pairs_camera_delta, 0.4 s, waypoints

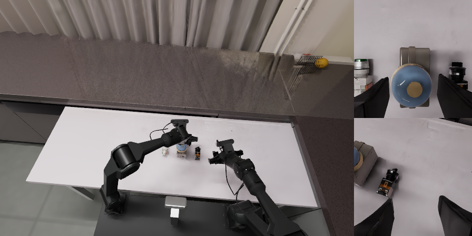R 206 164 915, -19 -10 98, 96 -22 17, 47. L 26 117 1000, 5 25 97, 100 7 -7, 54. Camera 1015, 2 -57 -82

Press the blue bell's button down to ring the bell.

R: position x=+0 y=+0 z=+0 rotation rx=+0.0 ry=+0.0 rz=+0.1 grip=+1 | L: position x=-2 y=+1 z=-5 rotation rx=-1.6 ry=-1.5 rz=+1.2 grip=-4
